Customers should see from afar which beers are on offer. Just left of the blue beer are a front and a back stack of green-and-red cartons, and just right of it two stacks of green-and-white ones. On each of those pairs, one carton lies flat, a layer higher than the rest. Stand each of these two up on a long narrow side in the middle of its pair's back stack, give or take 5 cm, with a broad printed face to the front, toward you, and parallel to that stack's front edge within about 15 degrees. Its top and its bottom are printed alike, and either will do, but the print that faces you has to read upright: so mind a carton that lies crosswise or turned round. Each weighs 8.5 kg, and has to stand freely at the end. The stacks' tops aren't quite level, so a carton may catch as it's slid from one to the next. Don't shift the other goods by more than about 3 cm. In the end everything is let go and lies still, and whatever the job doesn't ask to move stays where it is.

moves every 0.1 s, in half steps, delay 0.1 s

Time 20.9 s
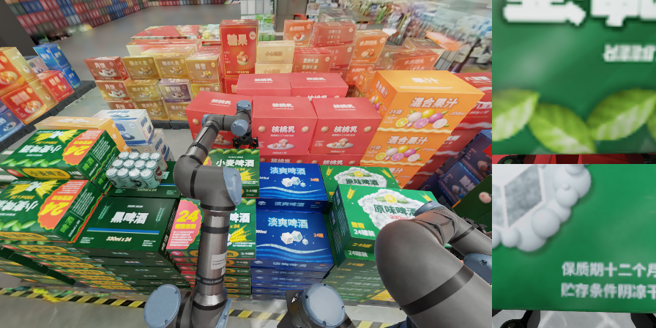C545 R675704317501598519599502488087 L492700471500600502400500506087

R497500494
R498500496
hold
hold
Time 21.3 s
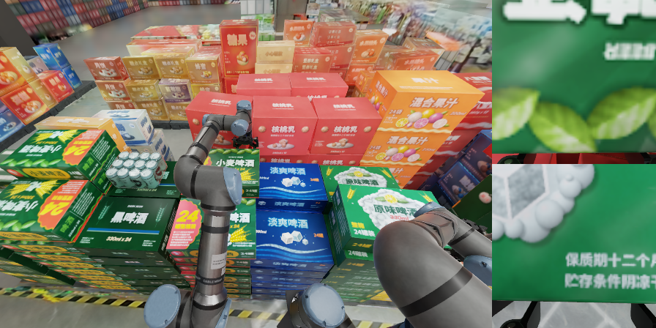C545 R674704316501598519599501488087 L492701471500600502400500506087

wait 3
R501500505
R502498508501502498500
R505496512
R505496512
R505494512501504498500
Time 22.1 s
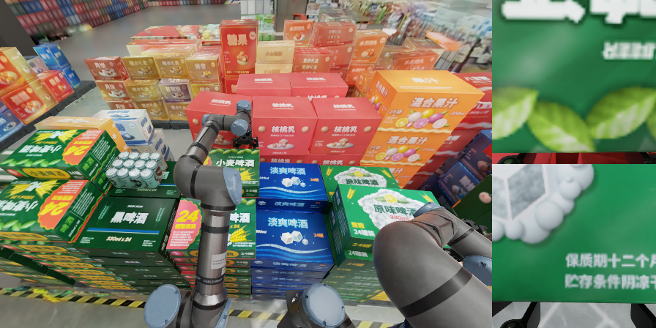C545 R674703316502598520599501487087 L492701472500600502400500506087

R505494512
R503494511
R504492509
R504492509
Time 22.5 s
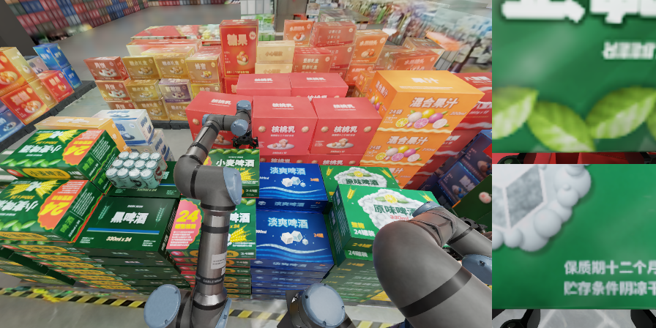C545 R675703317502598520599500486087 L492701472500600502400500506087

R504492509
R503492511
R503492511
R504492509502498501500
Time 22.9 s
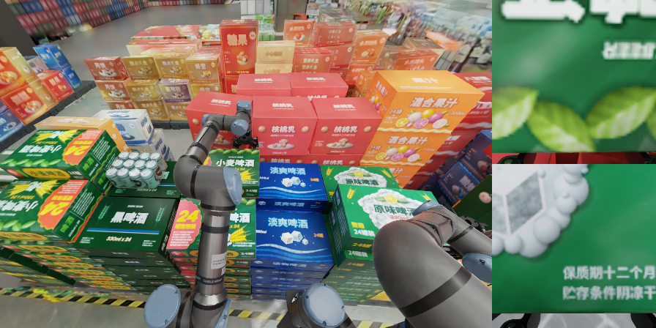C545 R675702318503598520599500485087 L492701472500600502400500506087

R504494509
R504494509
R506494510503496499500
R505492512
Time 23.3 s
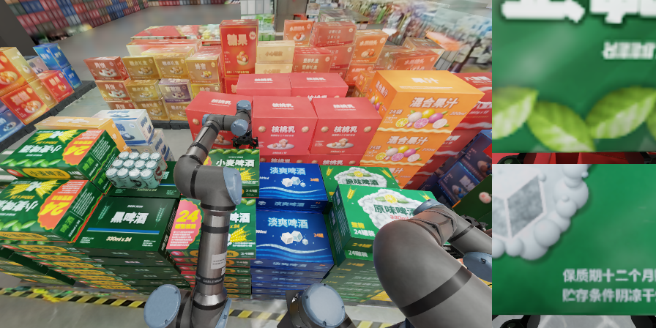C545 R675702319502598520599501486087 L492701472500600502400500506087

R506492513
R506490513
R506490513
R505490512
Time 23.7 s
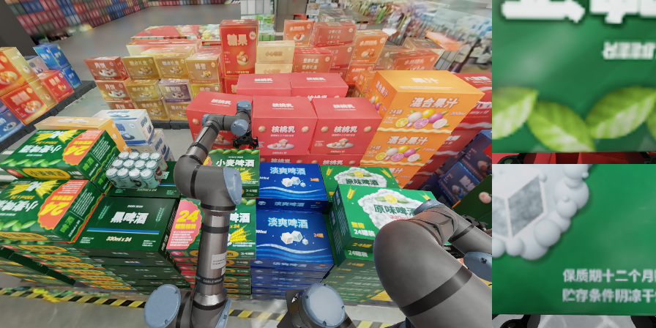C545 R675702319502598520599501487087 L492701472500600502400500506087

R505490512
R505492512
R505492512
R503492511
R504492509
R504492509
R504492509
R504490509
R504490509
R504490509
R504490509
R504490509
R504490509
R504490509
R504490509
R504490509
R505490512
R506490513501498498500
R507490516
R507490516501496498500
R508492518
R508492518
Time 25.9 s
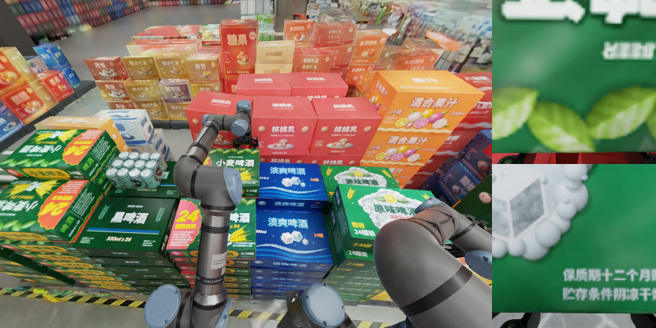C545 R676701319502598520599500487087 L492701472500600502400500506087

R506492517
R506490517
R506490517
R505490515
R504492514
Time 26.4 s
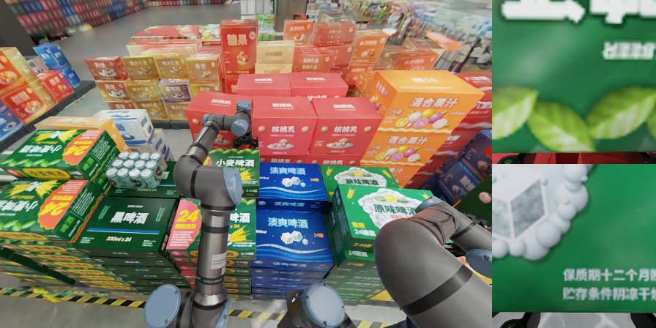C545 R676700320502598519599500488087 L492701472500600502400500506087

R504492514
R504490514
R504488514
R504488514
R504488514
R503490511
R503490511
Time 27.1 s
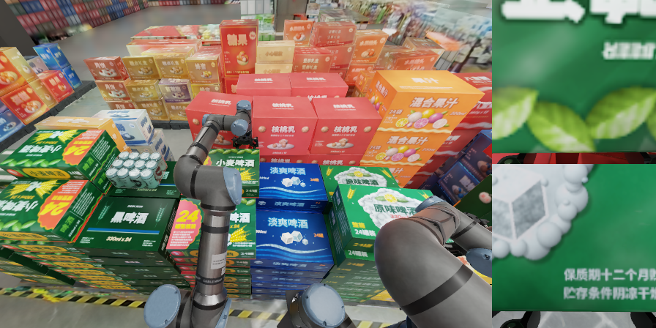C545 R676700320502598519599501488087 L492701472500600502400500506087

R503490511
R503490511
R503490511
R503490511
R504490514
R505490515503496499500
R506490517
R504492516
R506492517
R506494517
R508492518503494499500
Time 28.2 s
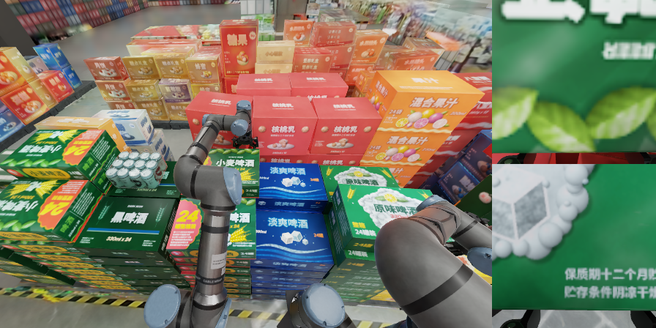C545 R677699320502598519599501489087 L492701472500600502400500506087

R508492518503496499500
R506490517
R506490517
R506488517
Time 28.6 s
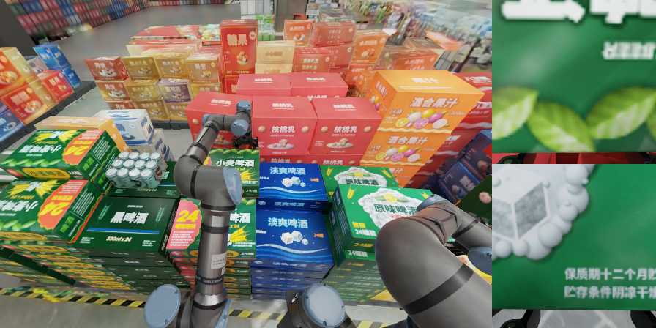C545 R677699320501598519599501489087 L492701472500600502400500506087

R504488516
R506488517
R506488517
R504490516
R503490515
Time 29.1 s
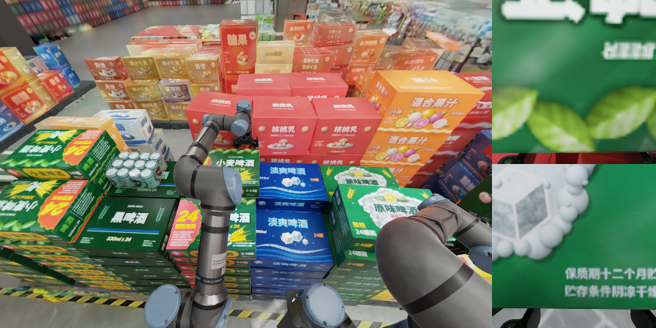C545 R677699321501598519599501490087 L492701472500600502400500506087

R504490514
R504490514
R504490514
R504490514
R504490514
R500500500500500500500
hold
R499500497
R499502497
R499502495
R499502495
R498502496
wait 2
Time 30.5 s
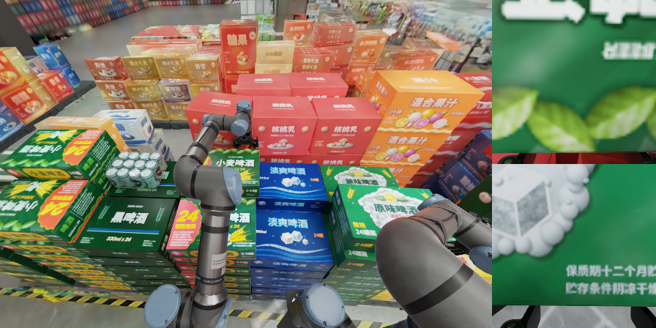C545 R677699320501598519599501490087 L492701472500600502400500506087

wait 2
R501510498 L501502503496504500500
R502520497501498498500 L502502504492508502500
R501530494503496499500 L503500499492506502500
R502540492504494498500 L501500494493506500500
R501530498 L501496487
R502520504 L500494484
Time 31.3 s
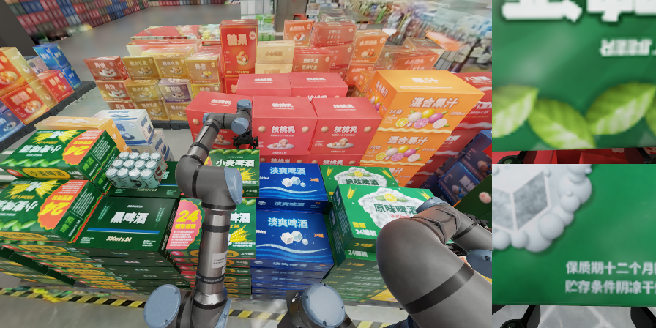C545 R677702320502598520600500491087 L492700472500600499400500508087

R501504510 L501490482
R503492515 L503486479
R504482516 L506488478500504500500
R507476520 L510490475
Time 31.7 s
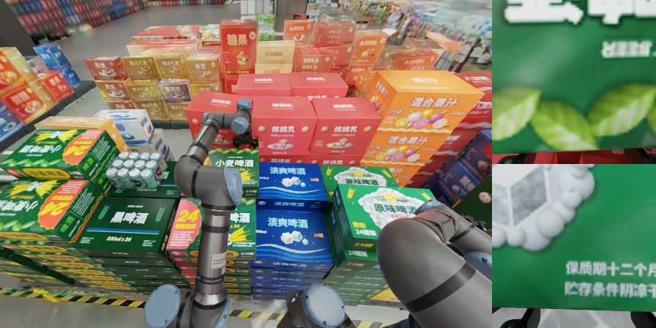C545 R677703320502598521600500492087 L492700470500600499400500509087

R510478519499498502500 L512490472497506501500
R512480523500496500500 L512492472497508501500
R515480527500494500500 L513492466497508501500
R517482531501492498500 L515492462497510501500
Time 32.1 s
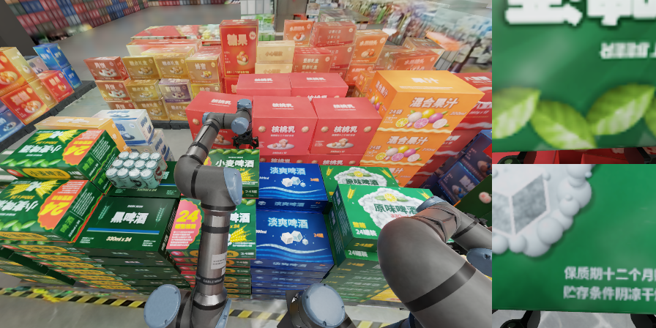C545 R678701321501598520600501492087 L493699470500600500400500509087

R519480534501490498500 L519492455497512501500
R524476539501488498500 L521492452497512501500
R526476543504488498500 L516492456497512501500
R526476543504488498500 L520490449497514501500
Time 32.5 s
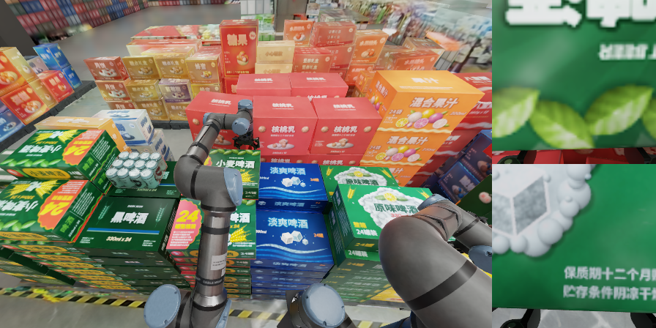C545 R678701322500598519600501494087 L494699468500600500401500512087

R530472548504486498500 L521492447497516501500
R529472549504488498500 L522492450497514501500
R528472548504488498500 L524490442497518501500
R532470553504486498500 L524490442495516501500
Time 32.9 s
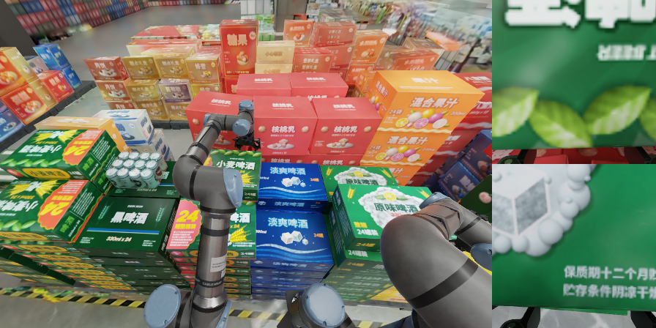C545 R680700323500598519600501496087 L495698466500600500401500515087

R533468556504486498500 L523490444495516501500
R532468557504484498500 L521492447497516501500
R529470554504486498500 L525490441497518501500
R531468555504486498500 L524492442497516501500
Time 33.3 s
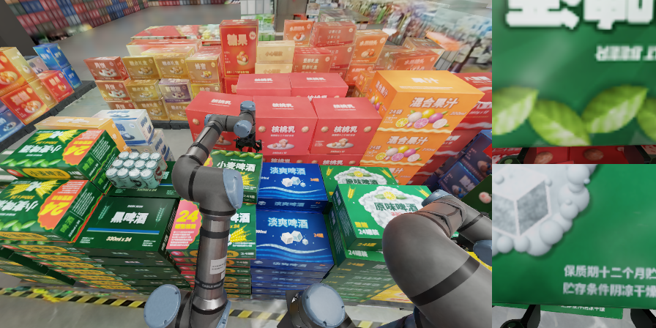C545 R681699325499598519600501498087 L497698462500600500402500519087

R526482547505488496500 L524492442497516501500
R517498531504492498500 L525492436497520501500
R517504526504492498500 L525492433496518500500
R515508518504494498500 L519492446497516501500
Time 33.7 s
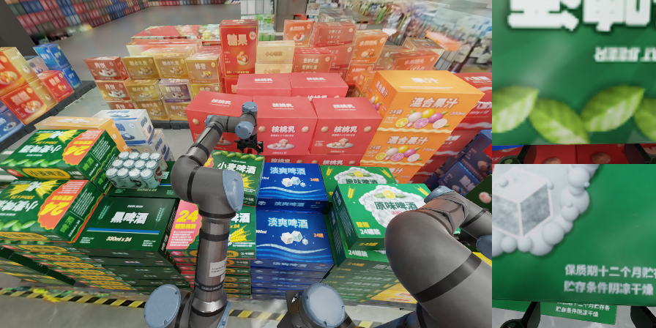C545 R683697327499598519600501502087 L499697459500600500403500523087

R500500500500500500500 L500500500500500500500
L500500500500500500500
R499492506 L501502503
R497492505
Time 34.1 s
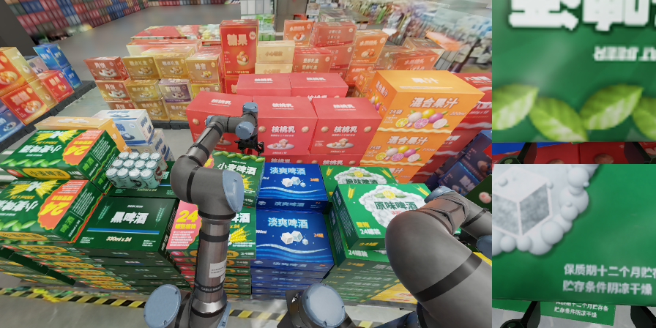C545 R683697327499598519600501502087 L500697457500600500403500525087

R497492505
R497492505
R500494504
R500496504
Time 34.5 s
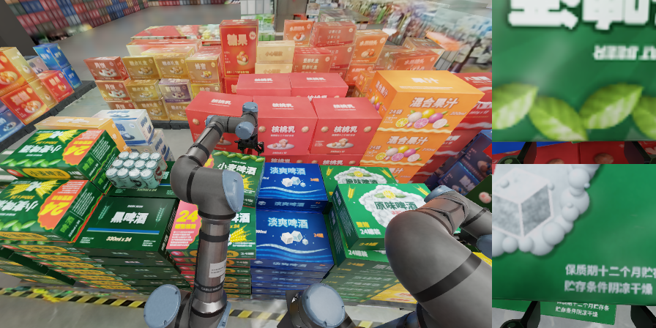C545 R683697327499598519600501502087 L500697458500600500403500525087

R500496504
R500496504
R481498501501502498500 L483504509497498501500
R463502497501504498500 L467504518492498502500
R426508496 L432506526492496502500
R394514496503506499500 L400508533490496501500
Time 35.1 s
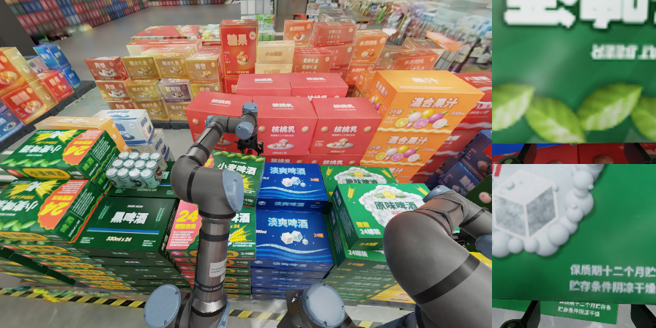C545 R681696327499598519600501501087 L498698458500600499403500525087

R353520498502506501500 L361512540490496501500
R322526501502508501500 L332516544490496501500
R297528503502508501500 L311518548491496504500
R284532502501508498500 L296520549491496504500
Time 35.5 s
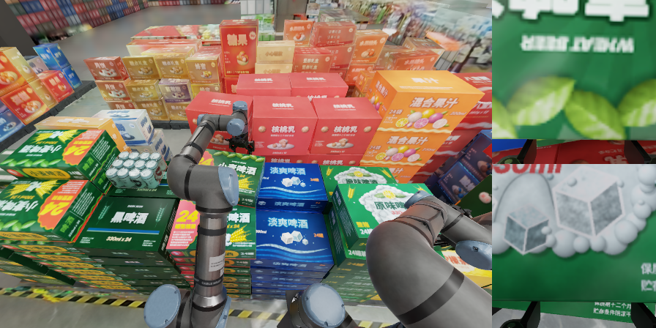C545 R665698327500598520600501498087 L484699462499600494403500523087

R291532502501506498500 L303520546492498502500
R303530502 L313518544492498502500
R331528502501504498500 L337516538493498500500
R354524501 L361514533495498501500
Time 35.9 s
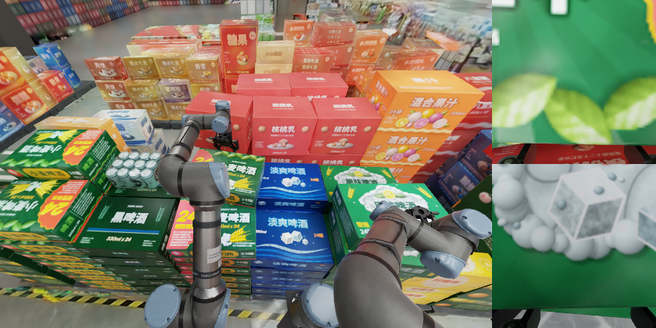C545 R640701328501598521600500496087 L461702468498600491403500522087

R387518500 L393510526
R415514499 L417506519
R443510499 L445504512
R466508499 L465500508
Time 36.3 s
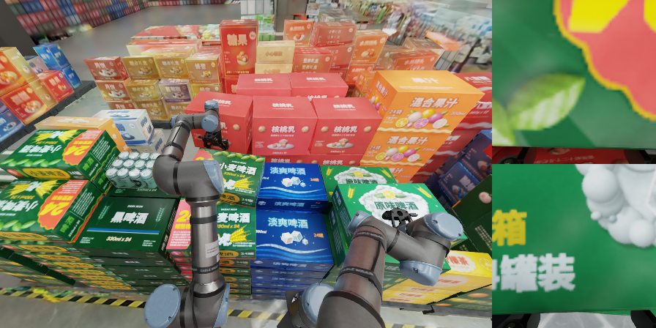C545 R625703328502598521600500495087 L447704471498599489402500522087

R482506499 L481500505
R491504499 L489498503
R497504498 L495498501
L496498500
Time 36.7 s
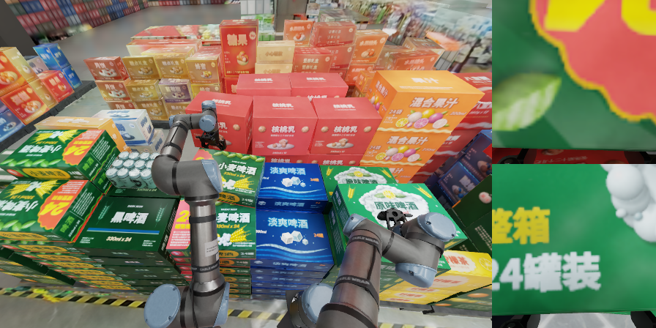C545 R622704328502598521600500495087 L444704472498599489402500522087

L497498501
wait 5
R500498504 L500498496
R499496509 L498496492
R499488513 L496494486
R501480519 L496490484
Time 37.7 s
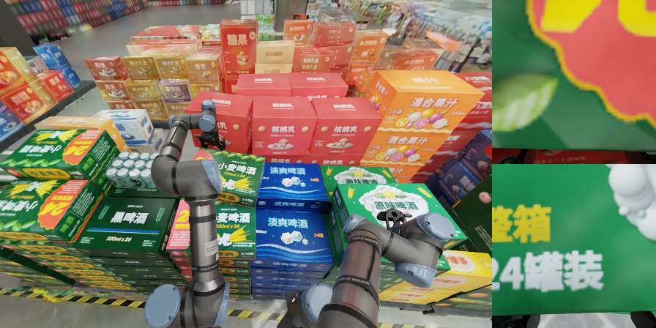C545 R622704328501598521600500495087 L443704472498599488402500521087

R498476520500502500500 L494488483500498500500
R496472523 L492486482
R495472529503504499500 L490488478497496501500
R493472533504506500500 L487490474
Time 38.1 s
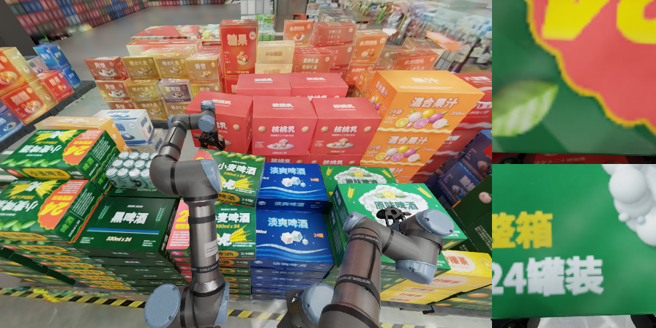C545 R622703329501598519600500494087 L443703471498599489402500521087

R491472536504506500500 L486490471497494501500
R487472539505506499500 L485490470497494501500
R485472542505508499500 L482490467497492501500
R485472542505508499500 L482492467497492501500
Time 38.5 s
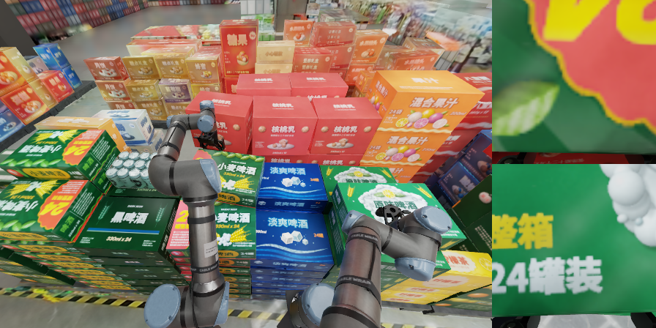C545 R621702330501598519600500492087 L442702469498599489402500520087

R483470546505510499500 L485494470497492501500
R478468550505512499500 L485496470498492499500
R500500500500500500500 L500500500500500500500
R500500500 L500500500
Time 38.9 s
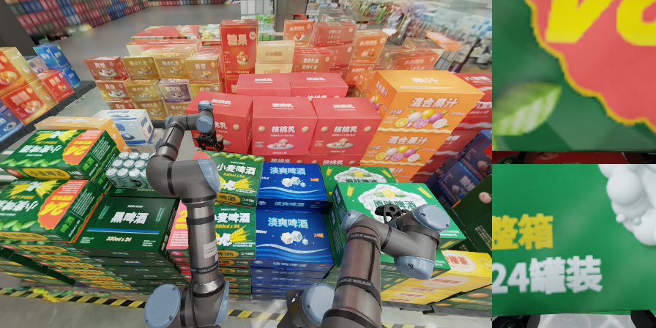C545 R620702331502598518600500490087 L440702468498599489402500518087

R506502485 L506500513
R506504485 L505502515
R506504485 L505502515
R503504490 L504504509
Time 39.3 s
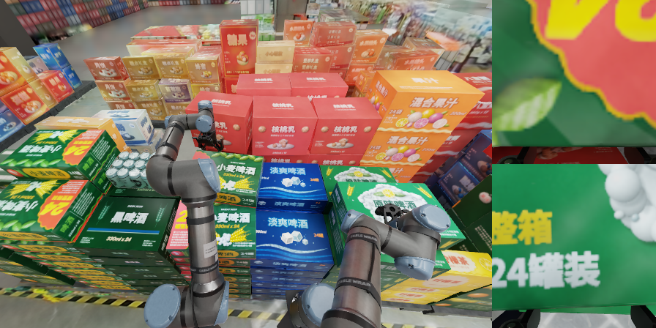C545 R621702330502598518600500491087 L440702468498599489402500518087

R501502494 L502502504
L503502502
hold
hold
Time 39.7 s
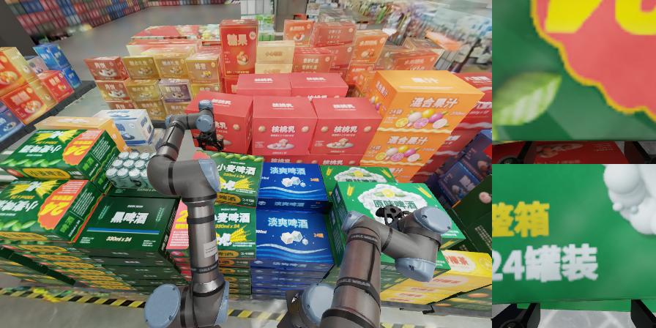C545 R621702329502598518600500491087 L441702469498599489402500519087

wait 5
R498510508513502498500 L494502499503494499500
R496518514525502496500 L488504497507492500500
R497514517524502498500 L488502493507492500500
R499508518520502498500 L488494489507494500500
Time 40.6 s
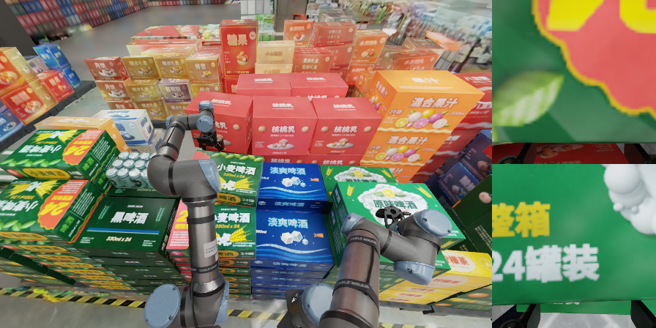C545 R621703330502597522600500491087 L441703469498599489402500517087

R499496518512502500500 L490490485505496499500
R501486519507500500500 L492488482
R499478518 L492486482
R499472518502502501500 L492484482501496498500
